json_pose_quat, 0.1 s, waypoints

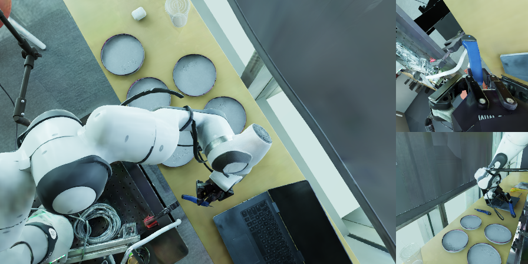R 473 -147 141, -67 -27 -69, 69 -56 -45, 28. Camera 500 -61 1185, 7 12 -99, 87 -49 0
{"arm": {"position": [0.473, -0.147, 0.141], "rotation": [0.056, -0.792, -0.465, 0.391], "gripper": 0.028}}

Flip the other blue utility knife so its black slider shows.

{"arm": {"position": [0.470, -0.150, 0.133], "rotation": [-0.038, -0.801, -0.391, 0.452], "gripper": 0.000}}
